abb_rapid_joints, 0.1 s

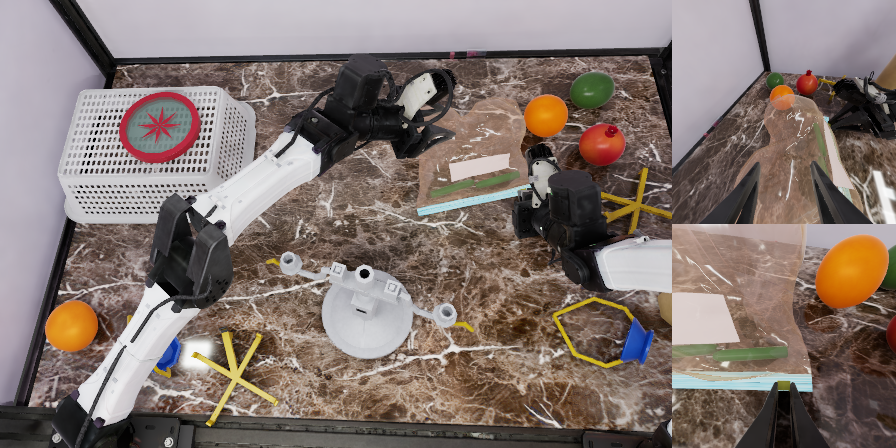R joints 24 110 43 27 7 4, 426 -261 14, 76 16 -64, 22 -98 1, 12. L joints -39 156 143 -15 30 17, 505 -107 123, 28 -87 -41, -95 -30 -2, 50. Camera -6 -5 850, 41 8 -91, 4 -100 -7
T_ROB_R: MoveAbsJ [24.0,109.9,43.1,27.5,6.6,3.9], vmax, fine, tool0;
T_ROB_R: g_MoveTo 12.3;
T_ROB_L: MoveAbsJ [-38.9,156.5,143.2,-14.8,30.4,17.1], vmax, fine, tool0;
T_ROB_L: g_MoveTo 50.5;

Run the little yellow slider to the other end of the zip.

T_ROB_R: MoveAbsJ [21.8,109.0,41.8,28.0,3.9,2.4], vmax, fine, tool0;
T_ROB_R: g_MoveTo 0.0;
T_ROB_L: MoveAbsJ [-38.9,157.7,143.1,-18.6,29.6,16.6], vmax, fine, tool0;
T_ROB_L: g_MoveTo 50.4;
